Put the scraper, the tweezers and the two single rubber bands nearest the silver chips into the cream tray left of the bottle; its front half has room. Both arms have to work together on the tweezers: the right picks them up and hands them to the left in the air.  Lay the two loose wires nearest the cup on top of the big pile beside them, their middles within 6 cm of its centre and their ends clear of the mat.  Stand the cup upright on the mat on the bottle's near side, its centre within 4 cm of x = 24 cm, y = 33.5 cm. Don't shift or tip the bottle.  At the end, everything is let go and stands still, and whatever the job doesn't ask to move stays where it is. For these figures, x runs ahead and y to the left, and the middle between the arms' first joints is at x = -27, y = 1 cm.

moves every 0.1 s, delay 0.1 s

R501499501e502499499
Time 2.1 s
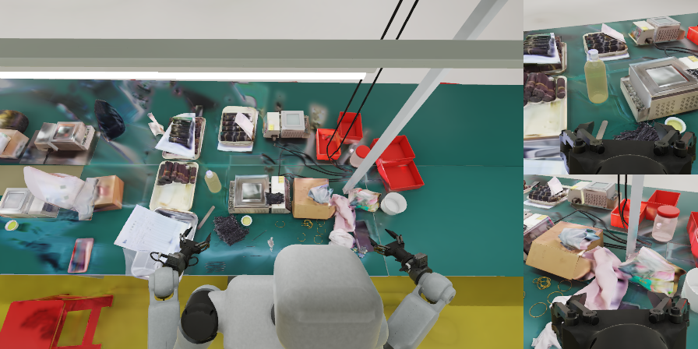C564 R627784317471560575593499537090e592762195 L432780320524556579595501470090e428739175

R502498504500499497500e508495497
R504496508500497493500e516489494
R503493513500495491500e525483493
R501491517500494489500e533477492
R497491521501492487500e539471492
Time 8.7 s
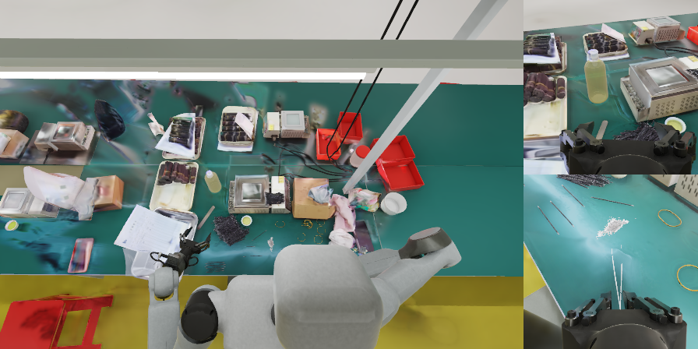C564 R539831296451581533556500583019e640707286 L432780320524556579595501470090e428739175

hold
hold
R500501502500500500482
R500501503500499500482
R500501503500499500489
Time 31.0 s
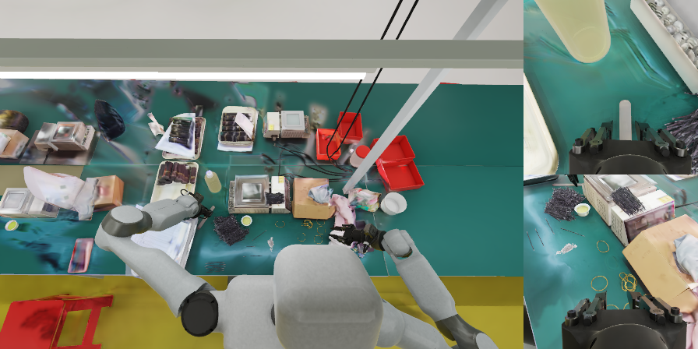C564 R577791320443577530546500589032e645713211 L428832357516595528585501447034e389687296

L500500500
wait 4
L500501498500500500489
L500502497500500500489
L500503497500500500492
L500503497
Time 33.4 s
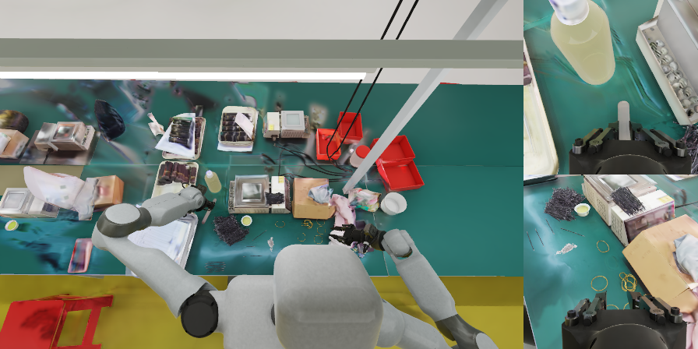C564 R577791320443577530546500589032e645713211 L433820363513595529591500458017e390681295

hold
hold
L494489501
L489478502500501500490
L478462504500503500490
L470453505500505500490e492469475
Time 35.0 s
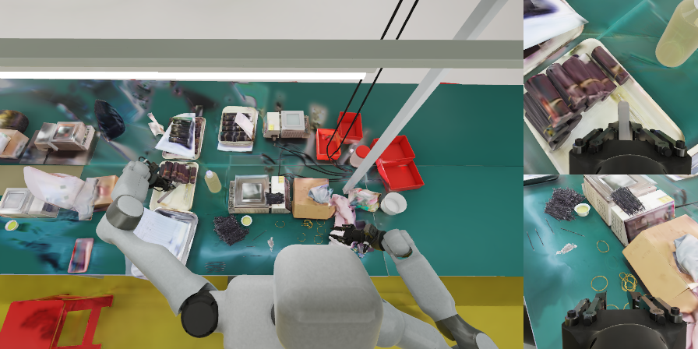C564 R577791320443577530546500589032e645713211 L380814384522595523572500431017e396688302

L489546505
L493539502
L496527502
L498519501
L498510502501501500519
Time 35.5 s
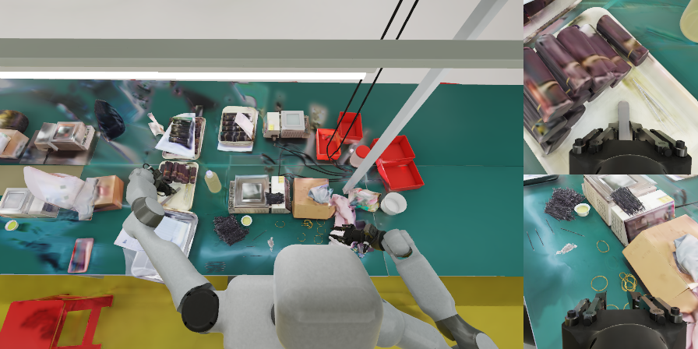C564 R577791320443577530546500589032e645713211 L378829384521595523572501431017e401704308

L499505501500501500519
L499501501500500500516
hold
hold
hold
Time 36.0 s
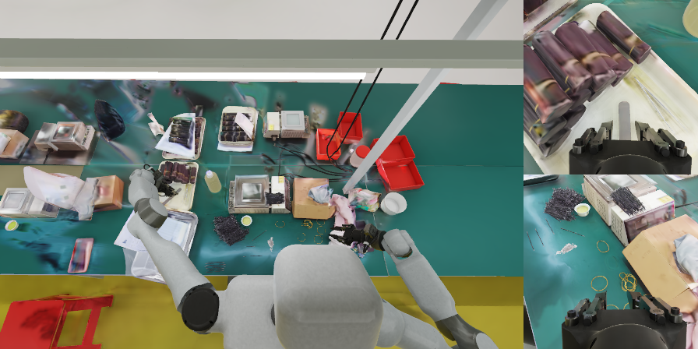C564 R577791320443577530546500589032e645713211 L378830385522595523571501430035e400703307

L501488499
L502476498
L519468489502500498500
L536468478503500497500
L554483465503501494538
L563496461504502493538
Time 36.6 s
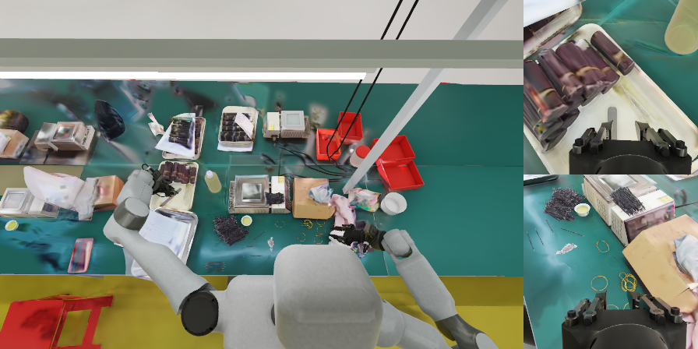C564 R577791320443577530546500589032e645713211 L390817377524592530572503431055e391686297

L565503455503502493527
L564500458504502493509
L564500460504502494500e480499465
L564500461503501494500e482505468
L566498464503501494500
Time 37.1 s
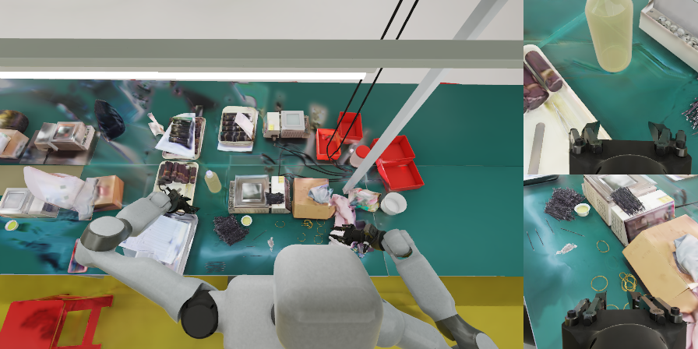C564 R577791320443577530546500589032e645713211 L417818359532588536572502431073e382681283

L565498465503502495500
L565499465502502496500
L565500466502502497500
L567499470500501499500
L568499473498501500500e511509524
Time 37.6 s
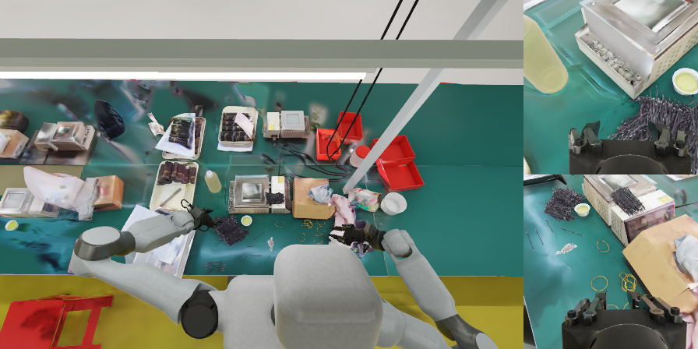C564 R577791320443577530546500589032e645713211 L451818343535585539572503431073e382684283

L563499481497502501500e515510530
L555500485495502502500
L540499491497502502500
L529499494
L513501495
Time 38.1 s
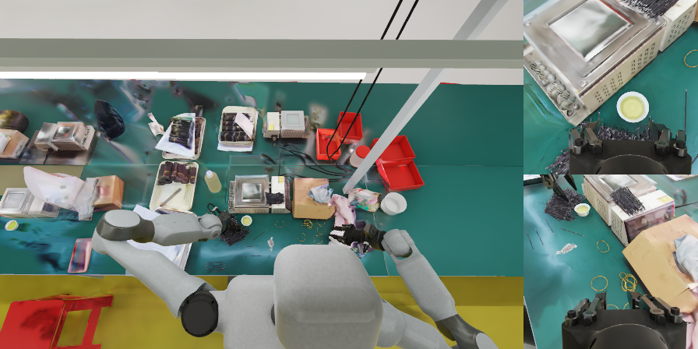C564 R577791320443577530546500589032e645713211 L471818338533588535571501430073e388686294

L505500498
hold
hold
L505504504
L509507508
L511511511499500500500
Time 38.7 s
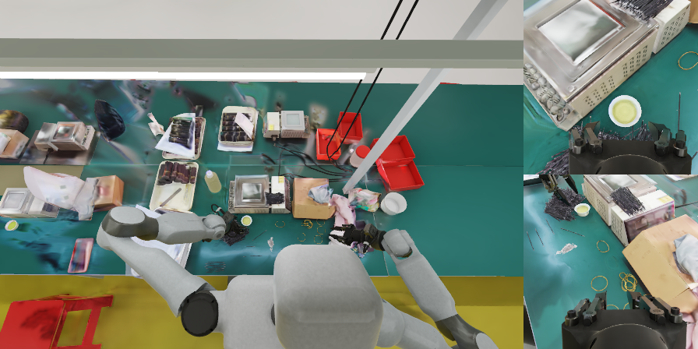C564 R577791320443577530546500589032e645713211 L474820339533588534571501429073e392688299

L511512512
L510511511
L506511507
L503510504
L502509503
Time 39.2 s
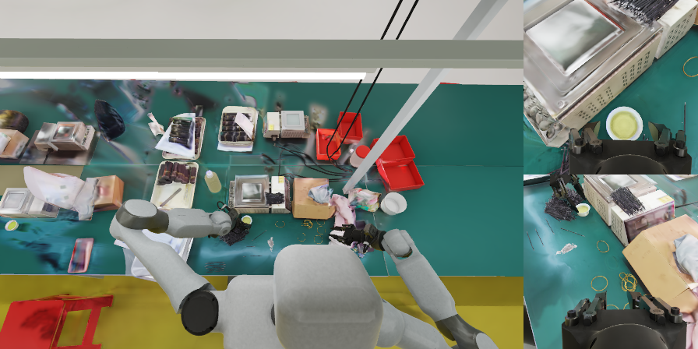C564 R577791320443577530546500589032e645713211 L478825343533588534571500429073e396691304

L502507503
L501505502
L501505501
L501505501
L500505501
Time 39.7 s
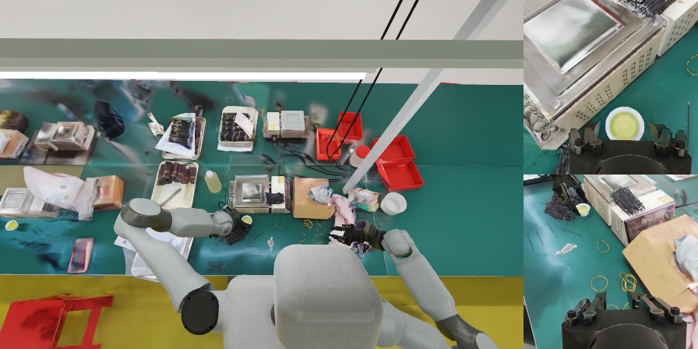C564 R577791320443577530546500589032e645713211 L478828343533588534571500429073e398693306

L500504502
L501503501
hold
hold
hold
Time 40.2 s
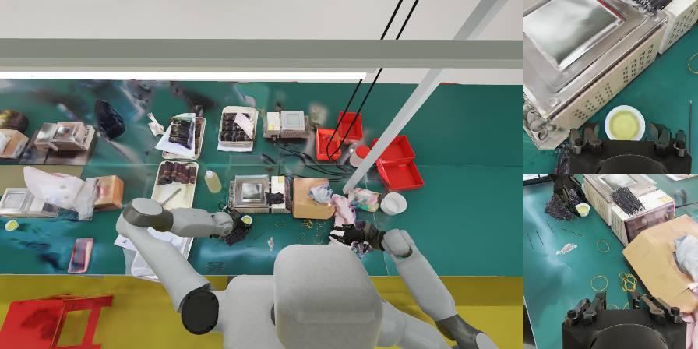C564 R577791320443577530546500589032e645713211 L479829344533588534571500429073e398694307

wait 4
L500500500500500500473
L500500500500500500473
L500500500500500500481
L500500500500500500492
L500500500500500500492
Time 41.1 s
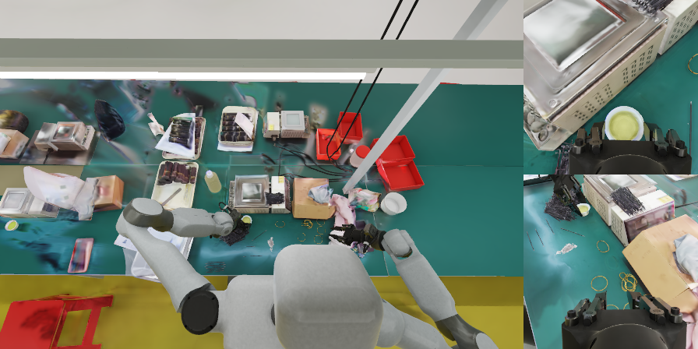C564 R577791320443577530546500589032e645713211 L479829344533588534571500429055e398693306

L500500500500500500492
L498490502
L496480504
L494473506
L493471506
L496482504
L500493501
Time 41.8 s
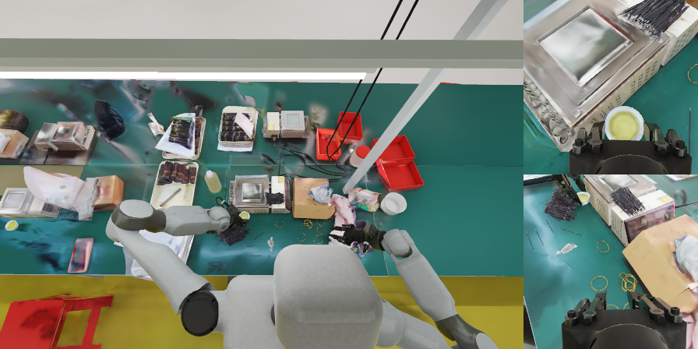C564 R577791320443577530546500589032e645713211 L476818347533588534571501429055e394687302

L500500497
hold
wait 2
L493495494
L486490490500498500490
L474486488500496500490
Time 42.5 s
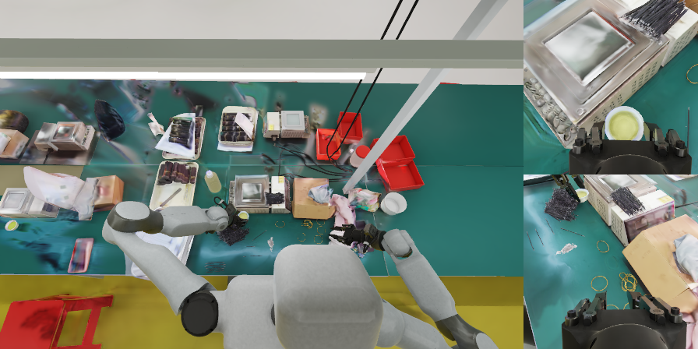C564 R577791320443577530546500589032e645713211 L472815344533588535572500431055e389685295

L465484487500495500490
L455489494500493500490
L451494499500493500490
L450498512500492501490
L451499522501491501490
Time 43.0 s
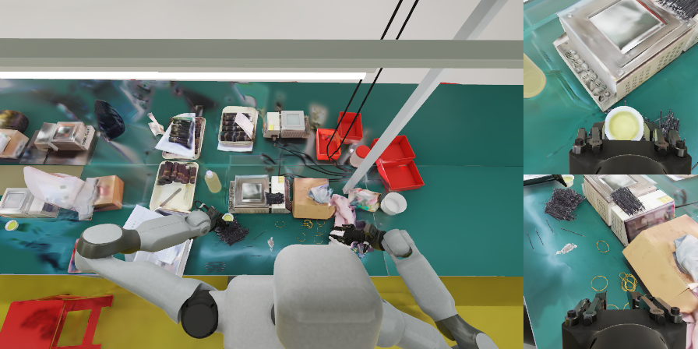C564 R577791320443577530546500589032e645713211 L452811342529588537579500439055e380683281

L457499534501491501490e495503489
L461500540500490501490
L471500548501491500490
L476502551501492500490
L483515542501494501490
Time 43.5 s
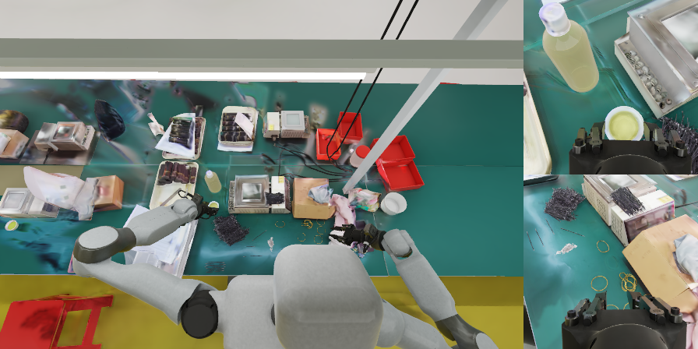C564 R577791320443577530546500589032e645713211 L435812362523588541588500452055e381685281

L487528533501495501490
L492535515
L494532507
L497524501
L498516501
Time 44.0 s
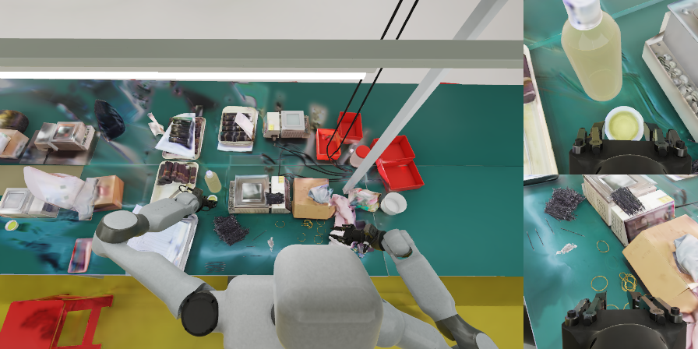C564 R577791320443577530546500589032e645713211 L432826370520588543590501456055e387689293

L500509502
L500505501
L500502501500500500519
L500501501500500500519
L501500501500500500515
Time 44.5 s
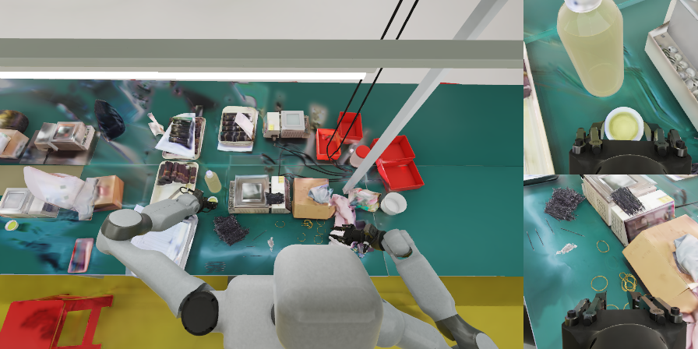C564 R577791320443577530546500589032e645713211 L432828371520588543590501456071e388691294

hold
hold
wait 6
L500488498
L501476497
L509472478500505500500
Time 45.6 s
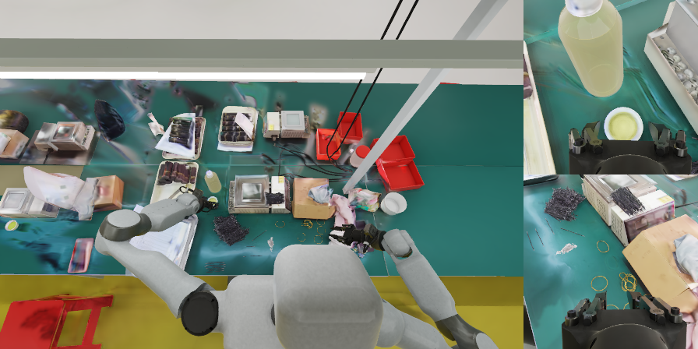C564 R577791320443577530546500589032e645713211 L432822369520588542589501455073e385689290

L516475458500509500500
L527488443499511500460
L536496442499512500460
L545500444498513499460
L550499449498513499473e499504498
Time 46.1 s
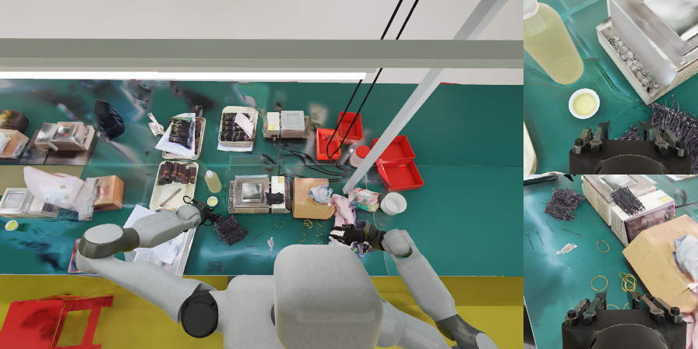C564 R577791320443577530546500589032e645713211 L447818344527589537579502438027e382686284

L556499457498513500485e505506512
L560499461498513500494
L563502466499513500500
L562506467499512500500
L555511471499511500500
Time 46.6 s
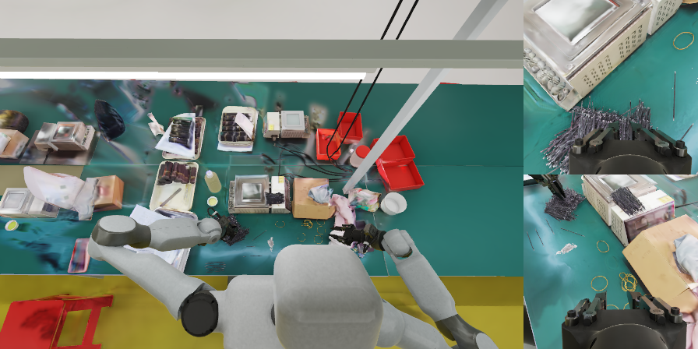C564 R577791320443577530546500589032e645713211 L476820327532590529564502423016e389690295

L547515475499509500500
L533514483499506500500
L522511488499504499500
L510506496
L503502499
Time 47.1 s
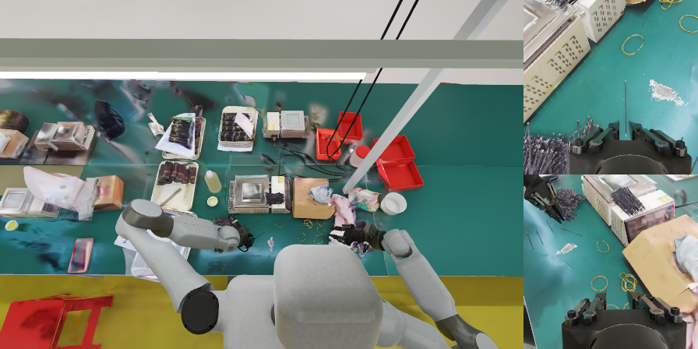C564 R577791320443577530546500589032e645713211 L488825320535590525557500418016e398695306

hold
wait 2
L506503505
L512506509
L513508509
L510509507
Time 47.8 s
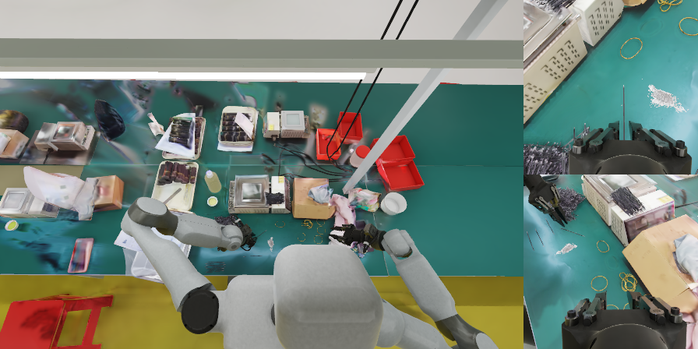C564 R577791320443577530546500589032e645713211 L492827323535590525557501418016e402697310

L508508505500501500500e514502511
L506506505e513499511
L503506504
L501506502
L501506499
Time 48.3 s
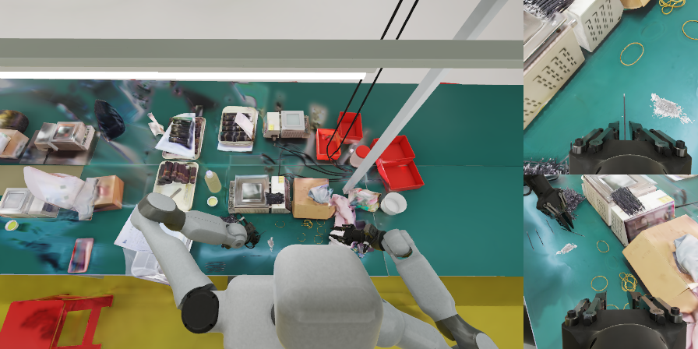C564 R577791320443577530546500589032e645713211 L495830325535590525556501417016e407698314

L501505500
L500505500e509498507
L500505500e510497508
L499504500
L498503499
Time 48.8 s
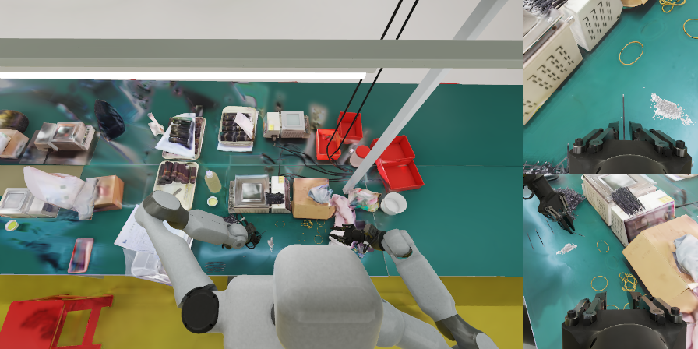C564 R577791320443577530546500589032e645713211 L496832325536590525556501417016e409699315

L497503498
L497503498
L497503498
L497503498
L497503498
L497503498
L497503498
L497503498499500501494
L497503498499500501494
L497503498
L498504496
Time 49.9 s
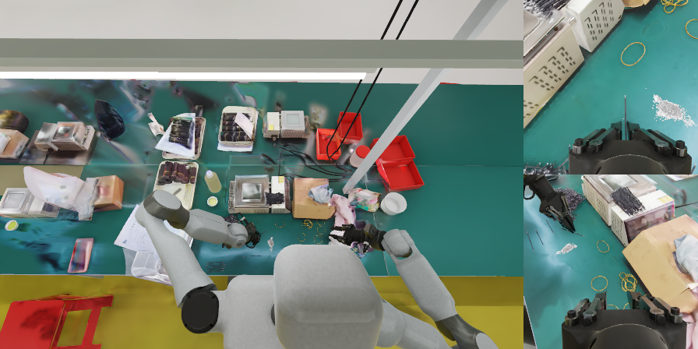C564 R577791320443577530546500589032e645713211 L496832326536590525556501417010e410698316

L498504496499500501491e507497505
L498504496499500501491e509496506
L497503496
L497502497
L495493498
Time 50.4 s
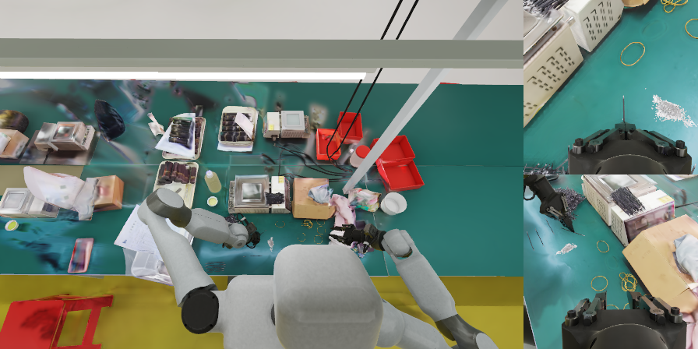C564 R577791320443577530546500589032e645713211 L495832326535590525556501417001e410695316

L493483499
L493473503
L492469504
L495481503
L500493501
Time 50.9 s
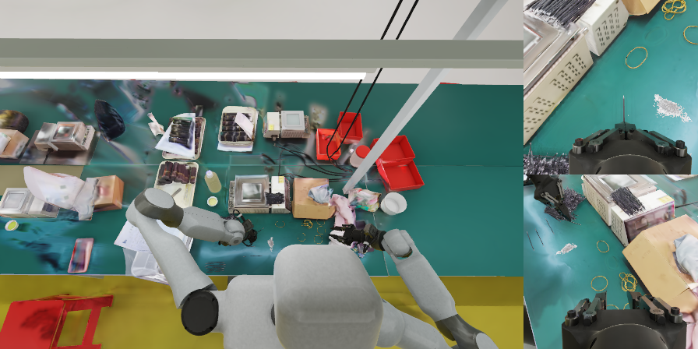C564 R577791320443577530546500589032e645713211 L492822327535590525556501417001e407689314

hold
hold
hold
L492493501
L483487504
L467484510
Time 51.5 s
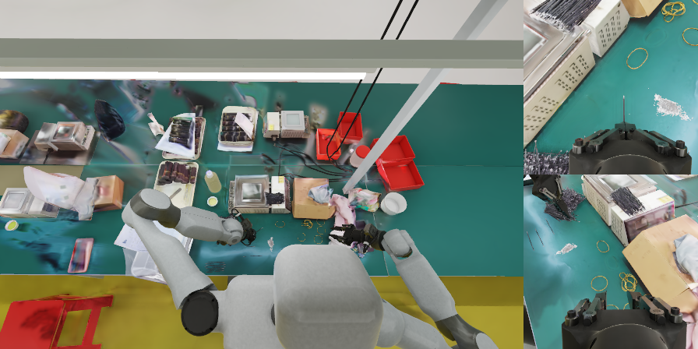C564 R577791320443577530546500589032e645713211 L489820327535591524556500417001e402685309

L456483512
L446487515
L443491515e465488455
L444497516e471495459
L450500516
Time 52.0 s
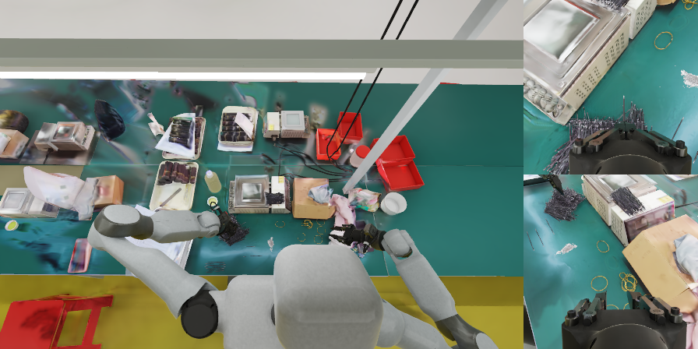C564 R577791320443577530546500589032e645713211 L461814333535591523556500417001e389678293

L465510512
L478520509
L490521502
L496517501
L500510502501500500521
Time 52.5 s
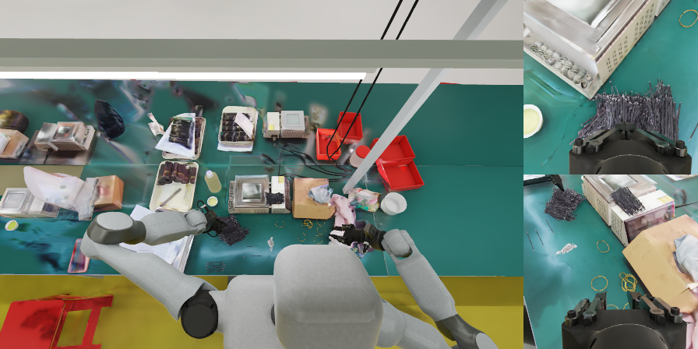C564 R577791320443577530546500589032e645713211 L453822336535591524557500418003e386680290

L500505501501500500521
L500502501501500500516
hold
hold
hold
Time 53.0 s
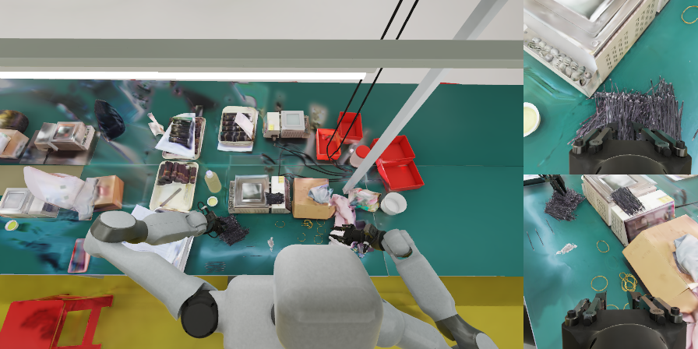C564 R577791320443577530546500589032e645713211 L453823336535590525557501418020e386680290

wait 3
L501487499500502500500
L503474497500503500500
L513476483500512499500
L522486467499521499500
L525501459499524500500
L526510458499525500500e511503518
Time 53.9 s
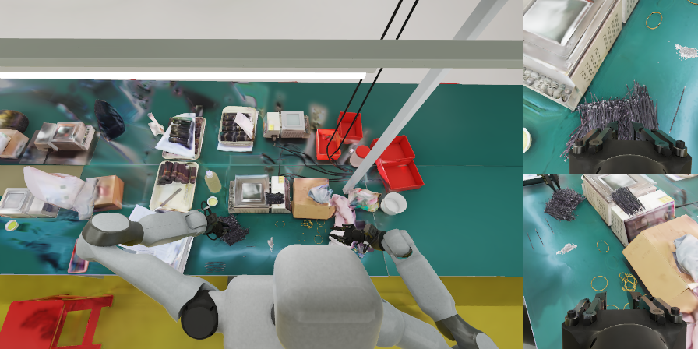C564 R577791320443577530546500589032e645713211 L460815327540590516533502406020e387676290

L523518458498523500500e513510522
L521521465499520500500
L515518474499514500500
L510514482499510500500
L504508492500505500500
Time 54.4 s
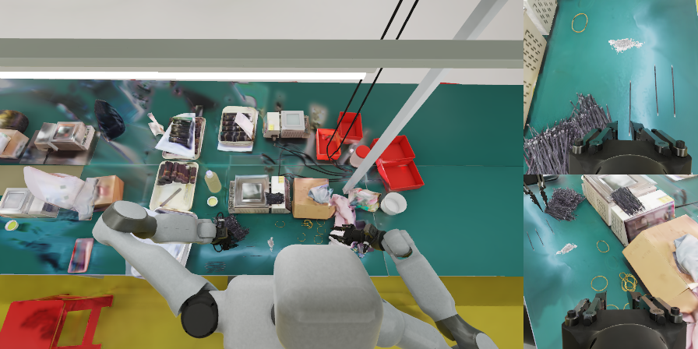C564 R577791320443577530546500589032e645713211 L469824312543590502502501400020e393679299

L501503497
hold
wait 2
L507503498
L514506498
L515508498499500500500
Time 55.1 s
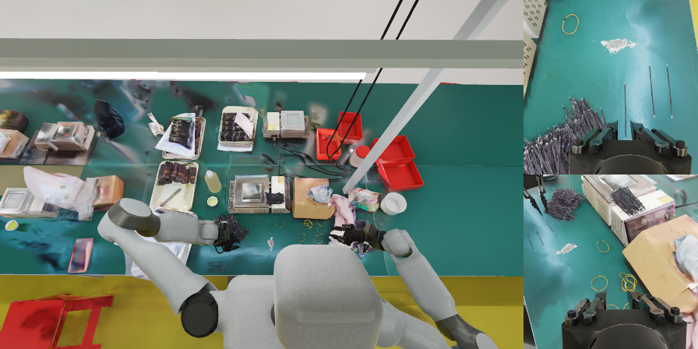C564 R577791320443577530546500589032e645713211 L472826311543590502501501400020e395682302

L512509499
L509508500
L507506500
L504506500
L502506500
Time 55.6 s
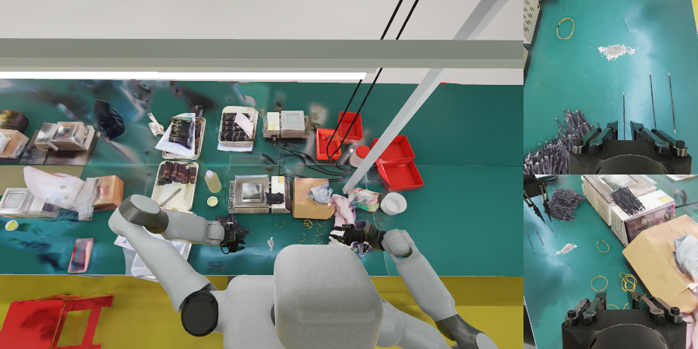C564 R577791320443577530546500589032e645713211 L477829311543590501501501400020e399686307

L501505499
L502505500
L501505500
L500505500
L500503500
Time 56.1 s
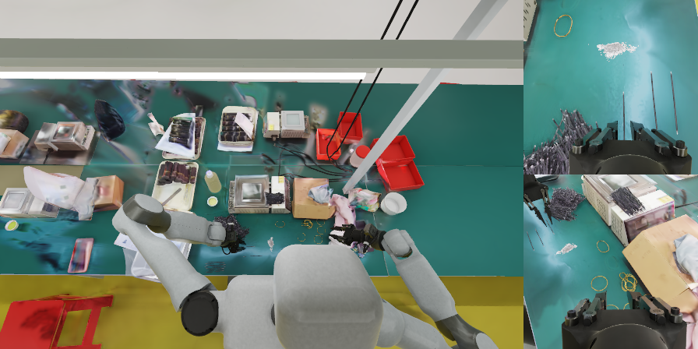C564 R577791320443577530546500589032e645713211 L477831311544590501501501400020e400688308

L500502500
L499502499
L498502499
L498502499
L498502499
L498502499
L498502499
L498502499499499501489
L498502499499499501489
